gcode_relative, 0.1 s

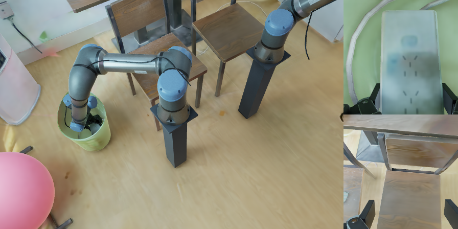R 370 -352 566, 45 1 -89, 3 -100 0, 88. L 476 614 -377, -28 -16 -95, 37 89 -26, 75. Camera -583 668 1289, 44 -27 -86, -57 -82 -4

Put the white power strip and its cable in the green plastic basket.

T2 G91 G1 X-0.1 Y-0.3 Z-0.9 A0.0 B0.0 C0.0 S34.5
